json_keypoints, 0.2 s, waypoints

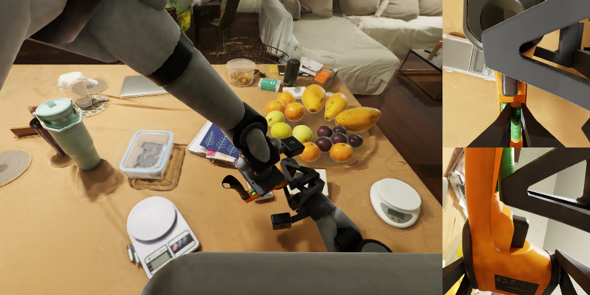R 408 -101 147, 87 50 -1, -10 21 97, 72. L 377 -46 136, 17 -30 -94, -88 -48 0, 9. Base. Camera 63 59 591, 70 1 -71, 1 -100 0
{"right": {"points": [303.6, -160.5, 148.7, 412.4, -110.3, 102.1, 402.8, -91.1, 191.8]}, "left": {"points": [356.7, -10.4, 248.5, 363.8, -53.0, 135.6, 389.5, -38.9, 135.7]}, "base": [0.0, 0.0, 0.000]}

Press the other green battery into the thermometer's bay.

{"right": {"points": [303.3, -159.9, 150.2, 410.1, -104.7, 125.2, 404.2, -94.6, 175.6]}, "left": {"points": [356.2, -8.0, 249.7, 366.7, -46.9, 136.2, 384.1, -37.2, 136.3]}, "base": [-0.4, 0.1, 0.000]}
